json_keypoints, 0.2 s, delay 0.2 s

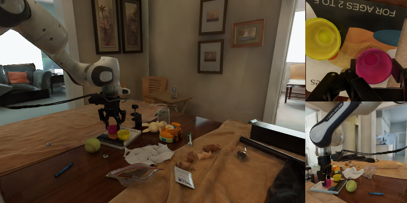R 619 315 46, -3 -1 -100, -55 83 1, 58. Camera 207 -453 415, 64 72 -26, 75 -66 -1
{"arm": {"points": [622.1, 315.7, 165.8, 640.6, 282.0, 45.5, 597.4, 347.1, 46.1]}}

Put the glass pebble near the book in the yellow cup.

{"arm": {"points": [628.1, 317.7, 163.9, 655.6, 278.7, 44.1, 600.6, 355.8, 43.8]}}
